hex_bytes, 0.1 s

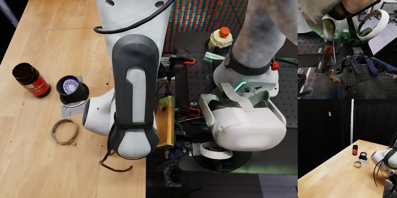R 123 619 156, 80 59 -6, -8 0 -100, 33. Camera 621, 0 89 46, 100 0 0

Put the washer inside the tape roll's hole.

8008008008008008009F4
